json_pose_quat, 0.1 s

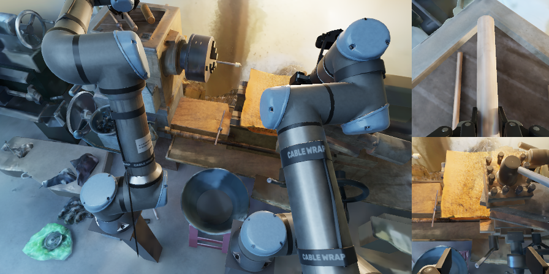R 370 -313 420, 47 -1 -88, 0 -100 2, 88. L 756 471 327, 33 32 -89, 70 -72 0, 26. Camera -215 -136 960, 55 13 -83, 24 -97 0
{"right": {"position": [0.370, -0.313, 0.420], "rotation": [0.009, 0.970, 0.004, 0.243], "gripper": 0.088}, "left": {"position": [0.756, 0.471, 0.327], "rotation": [0.088, -0.901, -0.364, -0.219], "gripper": 0.026}}

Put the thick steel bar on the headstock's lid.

{"left": {"position": [0.758, 0.473, 0.307], "rotation": [0.089, -0.900, -0.367, -0.218], "gripper": 0.000}}
